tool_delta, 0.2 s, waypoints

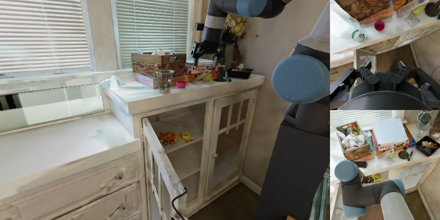R 177 100 762, -8 97 24, 96 1 28, 85. Camera 637, 0 38 93, 100 0 0

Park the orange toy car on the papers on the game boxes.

R478488532501509493500
